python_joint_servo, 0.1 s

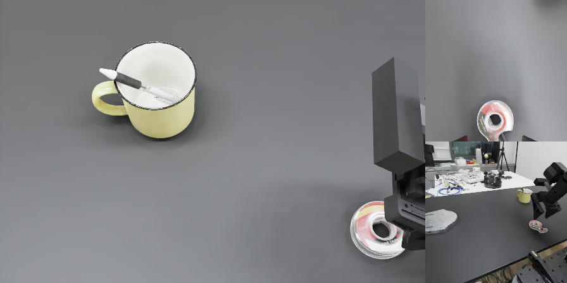R joints 3 97 49 -16 -1 10, 331 30 69, 45 5 -89, -9 -99 -10, 74. Camera 526 211 557, 3 -45 -89, -100 -7 0
arm.servo_j([0.054, 1.685, 0.859, -0.273, -0.023, 0.169])
arm.gripper.move(0.074)

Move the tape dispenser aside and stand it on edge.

arm.servo_j([0.018, 1.784, 1.050, -0.453, -0.037, 0.309])
arm.gripper.move(0.073)
